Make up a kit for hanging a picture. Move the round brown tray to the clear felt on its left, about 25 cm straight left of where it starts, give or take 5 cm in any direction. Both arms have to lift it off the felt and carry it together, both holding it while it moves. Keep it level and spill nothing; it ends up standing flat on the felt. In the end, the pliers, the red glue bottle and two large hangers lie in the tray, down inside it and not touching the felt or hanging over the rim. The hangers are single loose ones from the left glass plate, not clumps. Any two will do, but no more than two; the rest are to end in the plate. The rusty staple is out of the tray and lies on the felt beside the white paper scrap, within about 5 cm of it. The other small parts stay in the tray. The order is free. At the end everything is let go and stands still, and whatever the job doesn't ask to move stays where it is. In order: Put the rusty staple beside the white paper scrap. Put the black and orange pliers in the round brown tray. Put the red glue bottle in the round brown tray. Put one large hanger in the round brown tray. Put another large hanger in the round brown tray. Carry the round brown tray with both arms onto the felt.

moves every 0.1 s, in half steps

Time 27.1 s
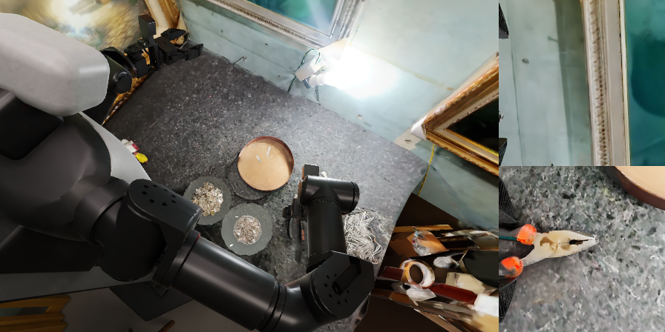C568 R542734294500600500599500485055e525619239 L451675453567524571573499431092e357675341

R500500500500500500460
R500500500500500500460
R500500500500500500460
R500480500
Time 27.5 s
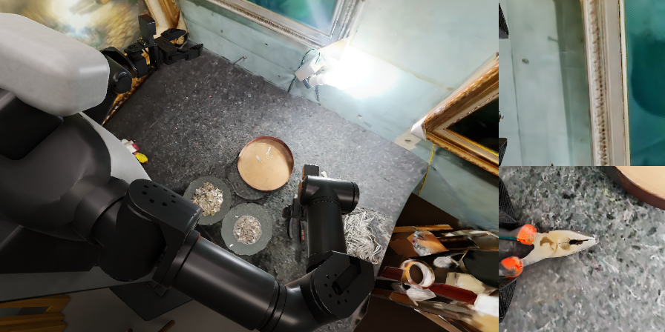C568 R542734294500600500599500485055e525618238 L451675453567524571573499431092e357675341

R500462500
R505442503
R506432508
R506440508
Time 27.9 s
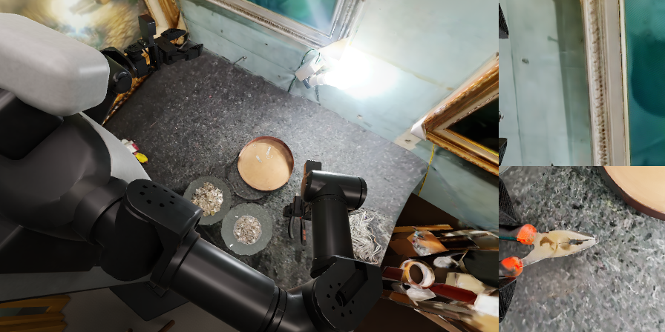C568 R542724294499600499599501485053e525614236 L451675453567524571573499431092e357675341

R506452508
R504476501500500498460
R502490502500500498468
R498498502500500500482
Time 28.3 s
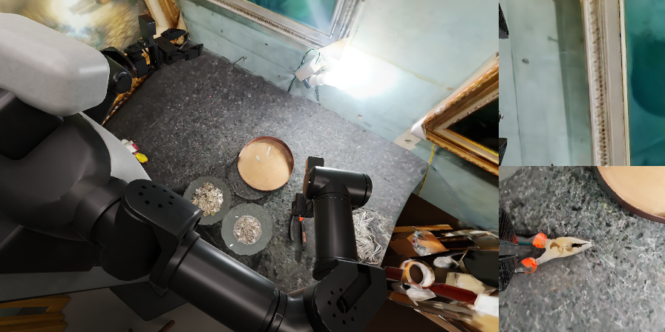C568 R542719294500600500599500485004e525611235 L451675453567524571573499431092e357675341

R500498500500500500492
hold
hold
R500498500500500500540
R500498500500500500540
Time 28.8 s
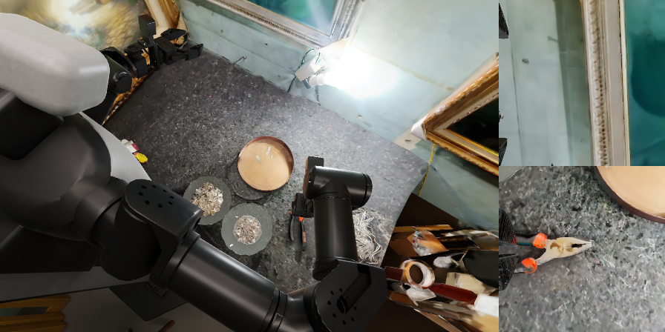C568 R542719294500600500599500485016e525611235 L451675453567524571573499431092e357675341

R500504498500498500540
R501512496500498500540
R499518494500498502537
R498522489500498502526
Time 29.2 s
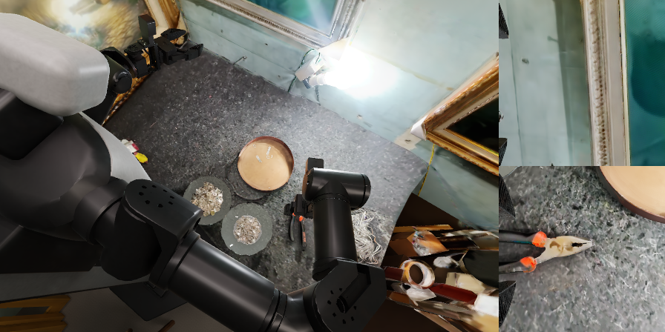C568 R543721294500600500599500487065e525612235 L451675453567524571573499431092e357675341

R500522492500498500513
R498522489
R500526492
R497532493
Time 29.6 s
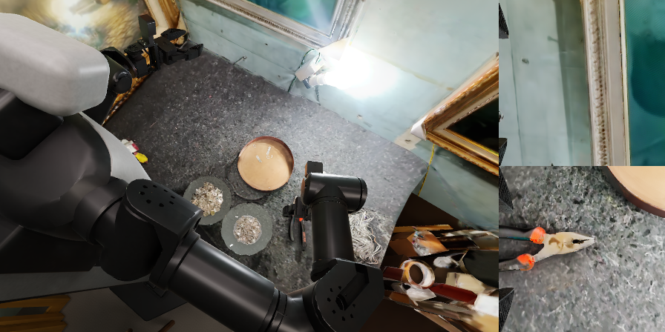C568 R543725293501600501599499488073e525613235 L451675453567524571573499431092e357675341

R495544495
R497550495
R495546495
R495538497
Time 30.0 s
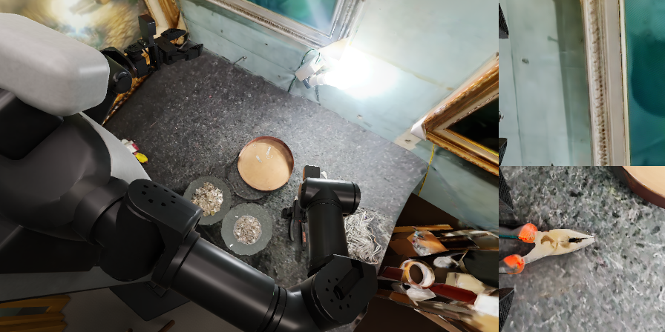C568 R543733293501600500599499488073e525617237 L451675453567524571573499431092e357675341

R495522497
R495510497
hold
hold
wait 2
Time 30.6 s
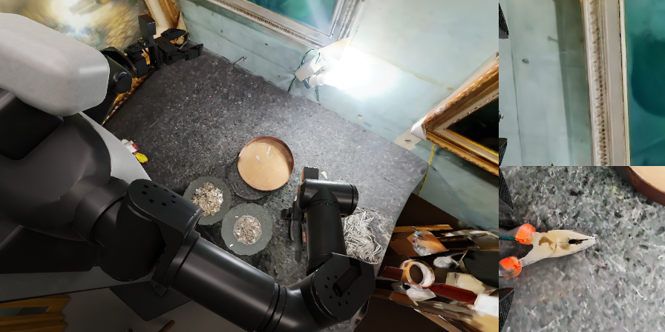C568 R543735292500600500599500488073e525618238 L451675453567524571573499431092e357675341

hold
hold
hold
R500500500500498500460
R502500500500498500460
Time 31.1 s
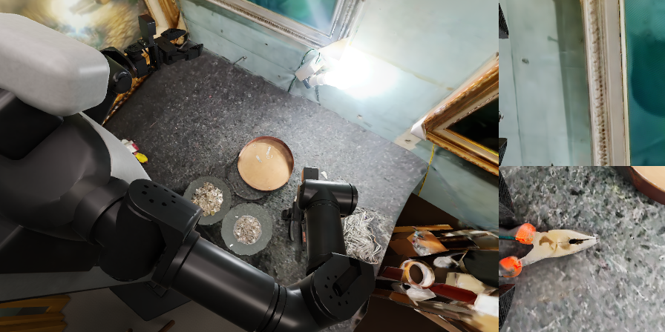C568 R543735292500600500599500488061e525618238 L451675453567524571573499431092e357675341

R500498502500500500460
R500498502500500500460
R500498502500500500460
R500498502500500500460
